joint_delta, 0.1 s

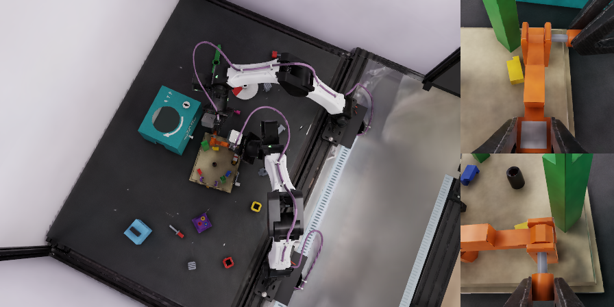R joints 17 136 106 -59 -50 -78, 399 -51 52, -21 73 -65, 98 15 -14, 12. L joints -61 118 75 -24 -46 -60, 316 -22 53, 75 11 -65, 15 -99 1, 19. Camera 192 275 1369, 9 -20 -98, -90 -43 0

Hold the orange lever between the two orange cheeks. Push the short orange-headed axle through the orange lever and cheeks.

R510495491519485516488 L500500500500500500481
